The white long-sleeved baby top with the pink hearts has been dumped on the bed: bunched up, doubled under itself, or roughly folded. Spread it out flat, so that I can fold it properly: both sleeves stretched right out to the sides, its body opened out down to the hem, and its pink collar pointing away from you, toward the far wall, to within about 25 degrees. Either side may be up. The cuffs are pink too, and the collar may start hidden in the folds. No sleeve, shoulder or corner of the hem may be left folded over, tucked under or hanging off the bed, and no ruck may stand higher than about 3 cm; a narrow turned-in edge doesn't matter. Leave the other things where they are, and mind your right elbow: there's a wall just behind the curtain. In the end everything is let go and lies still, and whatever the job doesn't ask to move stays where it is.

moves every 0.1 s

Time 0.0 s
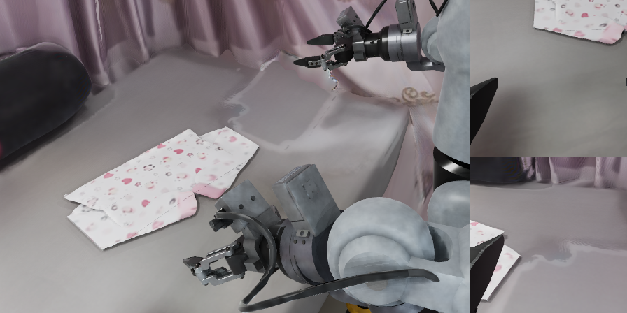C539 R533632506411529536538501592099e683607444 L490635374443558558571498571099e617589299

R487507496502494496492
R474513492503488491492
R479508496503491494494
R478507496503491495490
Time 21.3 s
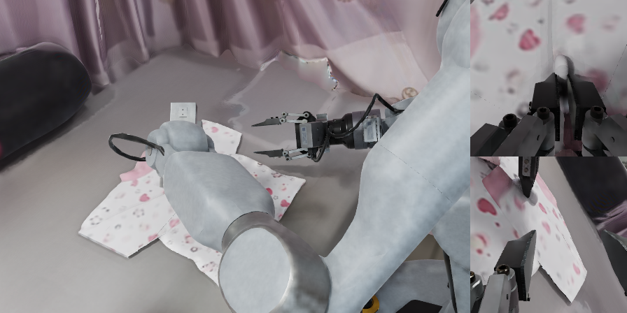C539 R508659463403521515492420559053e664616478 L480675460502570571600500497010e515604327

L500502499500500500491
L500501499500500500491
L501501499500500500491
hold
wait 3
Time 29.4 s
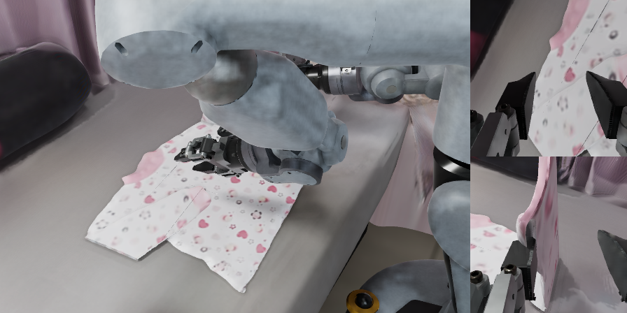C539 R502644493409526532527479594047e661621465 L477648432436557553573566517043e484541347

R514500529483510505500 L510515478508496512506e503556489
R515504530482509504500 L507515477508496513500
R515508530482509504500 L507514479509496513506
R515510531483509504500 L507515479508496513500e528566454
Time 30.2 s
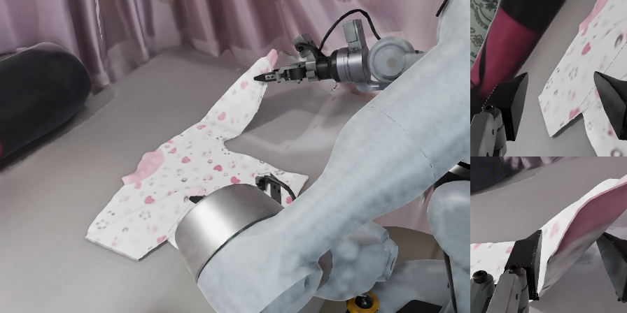C539 R514654515415536537549534580043e664621457 L483657417418518555544580540055e503586322

R510524520482507501500 L497499501
R508521518485507501500e496501504
R505513512491505501500e500499511 Le510503488
R502512508494503500500 Le513505485
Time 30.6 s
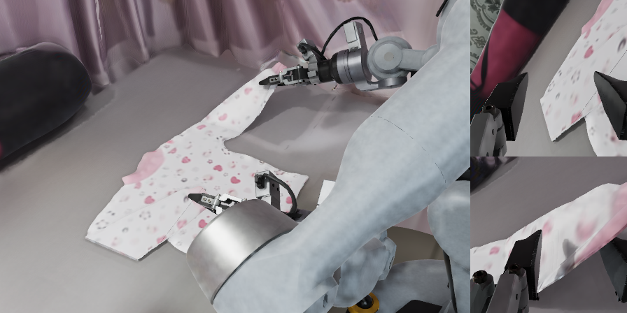C539 R517661521417542537555548568043e662621457 L483657417418517555544580541055e506588319

R501513505492503500500 L499501498
R502513506492504500500
R501507505496503500500 Le512504487
R500505503496502500500e501499511 Le516506484
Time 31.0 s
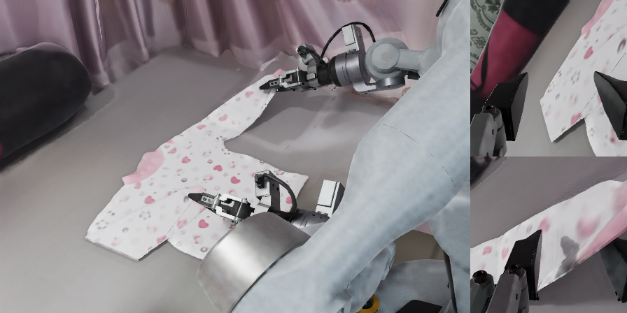C539 R518665522418545536557554562043e661622457 L483657417418517555544580541055e509589316

R500505503496502500500e502498513 L499501497
R500506504497502500500
R500506502496502500500
R500506502496502500500 Le515505486
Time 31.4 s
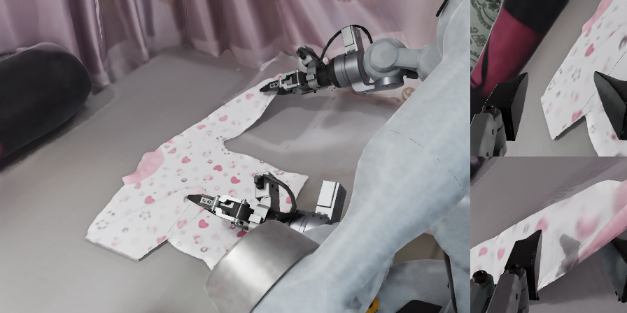C539 R518668523419548535559557558043e661622459 L482657417418517555544580541055e511590314

R500505503496502500500e500499507 Le516505485
R500505503497502500500e501499509 L500502497
R499502502
hold
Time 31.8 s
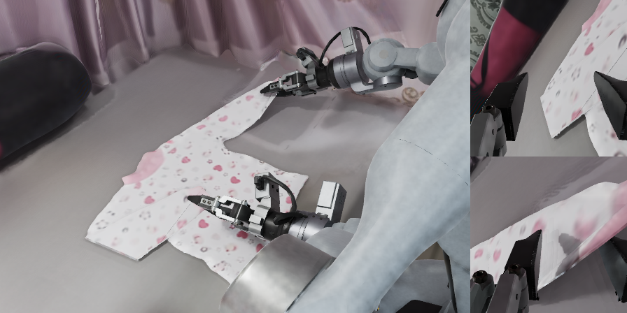C539 R518670524420549535560558555043e661621461 L482657417418517554544580541055e514591312

hold
hold
hold
hold
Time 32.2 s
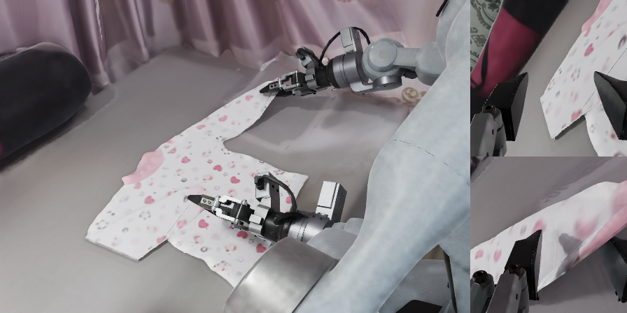C539 R518669524420549535560558555043e661621461 L483657417418517554544580541055e514591311

hold
hold
R512502494
R522504489
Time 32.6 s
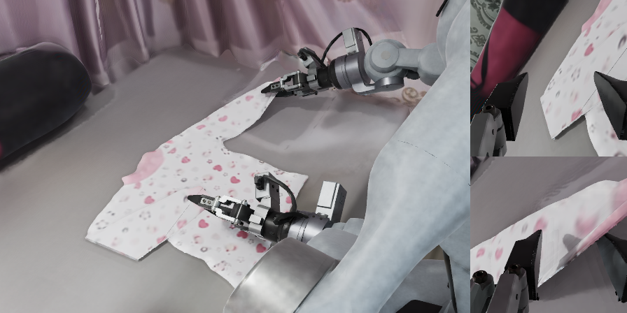C539 R519669523420548536560559555043e662621461 L482657417418517554544580541055e514591311

R521505490
R517500493
R515497493
R515499493
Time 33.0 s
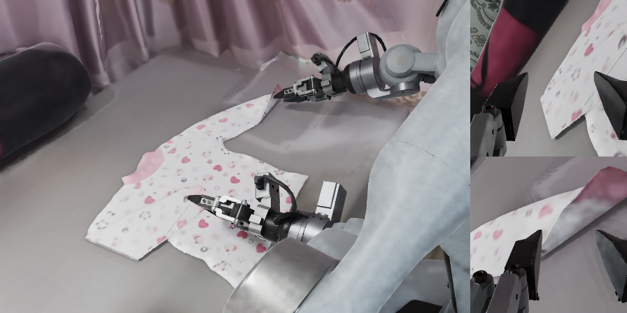C539 R527670519420549535560559554043e669618458 L482657417418517554544580541055e514591311

R510499496e511493503
R508498498e510493504
R508498496
R508499494
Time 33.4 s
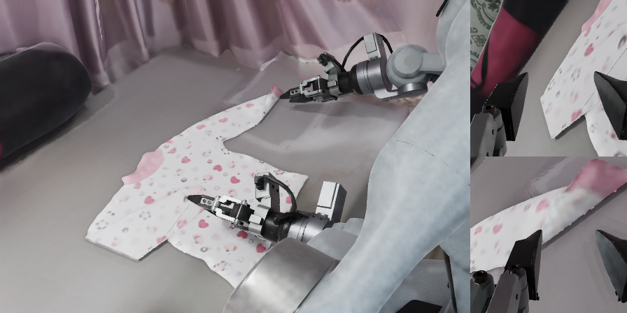C539 R530670517420549536560559554043e673615458 L482657417418517554544580541055e514591311

R508499496
R507498497
R507498497
R505498498
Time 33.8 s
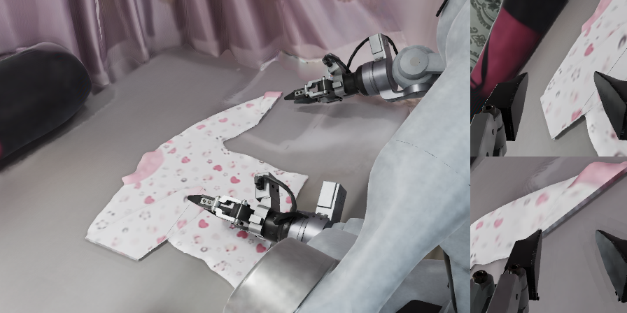C539 R533670516420549535560559554043e675614457 L482657417418517554544580541055e514591311

R503499500
hold
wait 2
R485488509500499499500
R469475518500498498500
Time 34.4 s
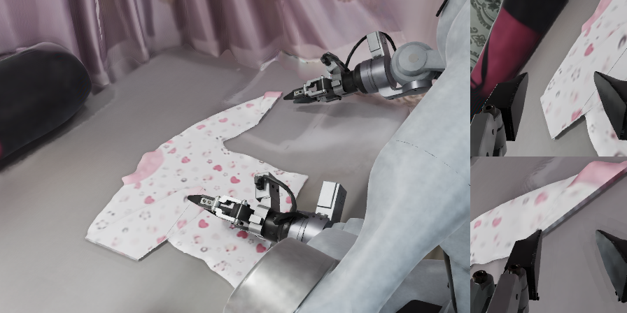C539 R530668517421551534561558554043e673615459 L482657417418517554544580541055e514591311

R460475523501498498489
R463487522501497497489
R466498518500497496492
R477499513500498497500
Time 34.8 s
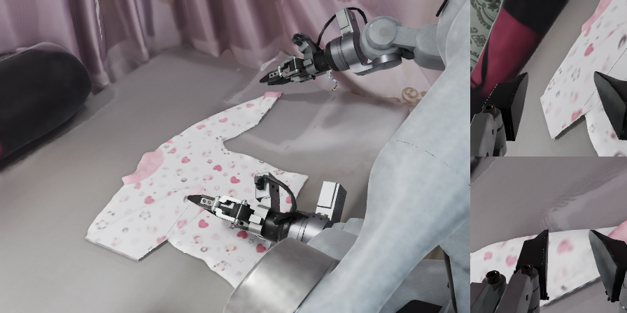C539 R517663525422554532561555557033e661621467 L482657417418517554544580541055e514591311

R477499512500497497491
R473501515500497495492e473501533
R466498520501497495494e467499540
R478499512501497497500
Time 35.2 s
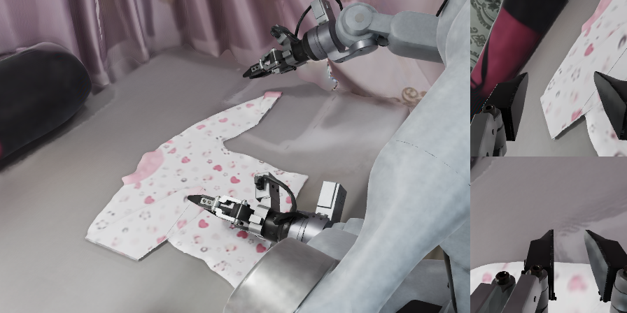C539 R507662531424558529562552559026e650622479 L482657417418517554544580541055e514591311

R481501511500495494493
R478504513500493489494
R480497517502491487491e468482551
R490500511501489485494e475474555
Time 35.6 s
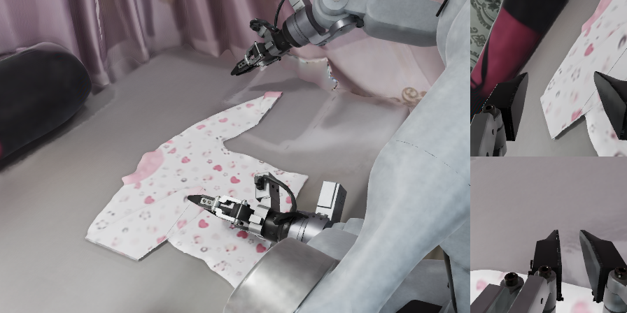C539 R499663536431569521562542566017e638616495 L482657417418517554544580541055e514591311

R498503511502488482492
R496502507501488483495
R499501511503488483494
R501504511503488482500e468424564
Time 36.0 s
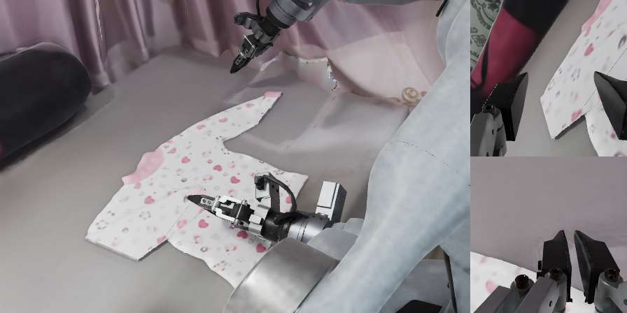C539 R498663537446584510558528577008e629596519 L482657417418517554544580541055e514591311

R503505510503488482500e460418553
R506504512503488482500
R514506510503488481495
R520506509503488481495e447409517
